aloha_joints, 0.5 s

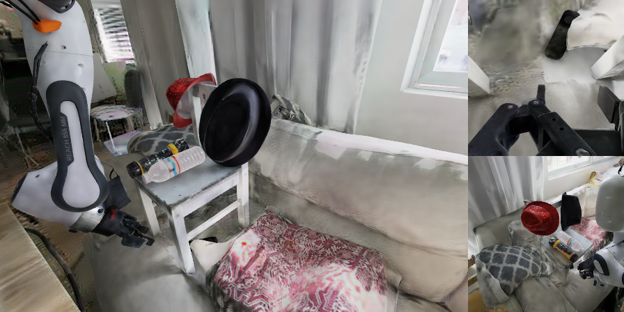R joints 23 64 6 -126 -135 131 0, 380 136 132, 58 -23 -78, -32 -95 4, 59. Camera 160 -414 658, 68 57 -46, 62 -79 -6
[0.397, 1.120, 0.113, -2.196, -2.361, 2.284, -0.007, 0.67]

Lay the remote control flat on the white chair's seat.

[0.426, 1.345, 0.070, -1.955, -2.345, 2.193, -0.012, 0.68]
